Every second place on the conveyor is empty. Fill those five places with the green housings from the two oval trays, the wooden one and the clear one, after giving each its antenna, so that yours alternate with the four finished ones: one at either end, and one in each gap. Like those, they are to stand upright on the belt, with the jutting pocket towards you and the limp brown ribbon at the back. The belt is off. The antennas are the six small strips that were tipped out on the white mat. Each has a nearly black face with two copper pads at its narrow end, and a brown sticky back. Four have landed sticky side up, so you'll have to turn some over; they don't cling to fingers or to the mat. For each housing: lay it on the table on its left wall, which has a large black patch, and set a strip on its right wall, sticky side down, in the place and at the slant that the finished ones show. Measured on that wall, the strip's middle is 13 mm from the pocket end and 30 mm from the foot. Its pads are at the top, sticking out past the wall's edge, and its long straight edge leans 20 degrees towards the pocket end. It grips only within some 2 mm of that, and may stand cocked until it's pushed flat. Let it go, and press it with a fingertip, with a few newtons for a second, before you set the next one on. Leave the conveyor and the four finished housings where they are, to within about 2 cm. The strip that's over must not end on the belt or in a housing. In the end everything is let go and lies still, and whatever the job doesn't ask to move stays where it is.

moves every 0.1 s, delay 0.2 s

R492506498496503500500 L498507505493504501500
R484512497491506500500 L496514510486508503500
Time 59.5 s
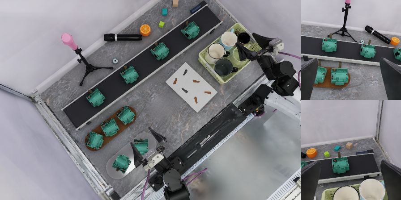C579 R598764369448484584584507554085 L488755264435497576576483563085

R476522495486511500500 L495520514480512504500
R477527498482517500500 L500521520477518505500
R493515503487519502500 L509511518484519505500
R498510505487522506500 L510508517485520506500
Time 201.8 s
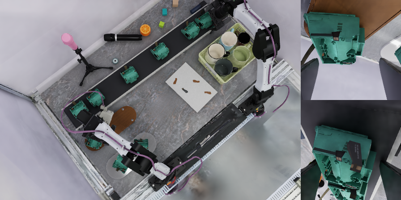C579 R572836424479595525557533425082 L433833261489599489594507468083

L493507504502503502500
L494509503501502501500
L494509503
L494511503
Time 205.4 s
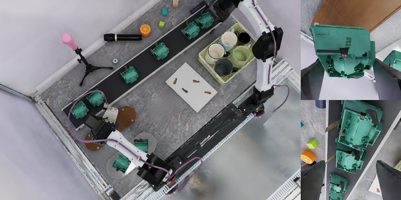C579 R573814423477594525574534442058 L442824267483597516596520481065

R492442449509468498486 L532480543533485505490
R494442446510468499495 L531479544534485505490
R497444458510476502500 L518480537527488505490
R496445457511476503500 L517479537528488504490
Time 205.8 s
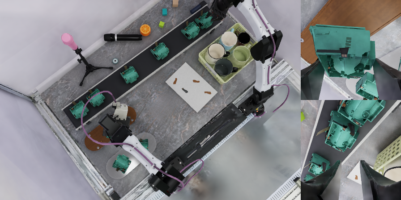C579 R570807413475595521589531466027 L456824275478591535597525496065

R496451453511475502500 L518479538529488505490
R494460446511472501500 L527482541532487505490
R492467439510469500500 L532480543534487505490
R491472440511469501500 L527475545536485506490
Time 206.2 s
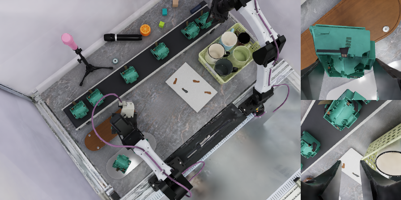C579 R568799404472594521594531487027 L465825282473583549596525510065

R491476446513469502500 L523474545537483506490
R490483450513470503500 L522473544537482506490
R489487454514470504500 L521472544538481505490
R488492458514470505500 L521470544539480505490
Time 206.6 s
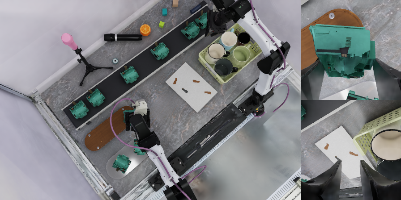C579 R565799386471595515595527515027 L479828290468570564595523522065

R488496460514470505500 L520468544541479504490
R488499463514470506500 L520468543542479504490
R487501465514470506500 L520469542542479503490
R487502469514471507500 L521470541541479502490
